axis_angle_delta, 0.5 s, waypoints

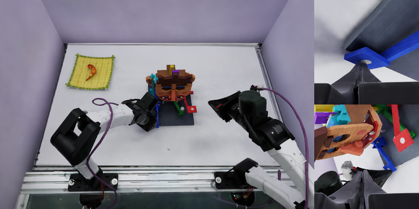R 237 -168 252, 83 26 -50, -34 -48 -81, 0. L 244 54 29, 31 -18 -93, 70 -62 35, 0. Camera -164 54 954, 49 -2 -87, -2 -100 1

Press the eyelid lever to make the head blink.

left position: -0.5 0.6 3.0; rotation: 0.84 0.48 0.27 1.8
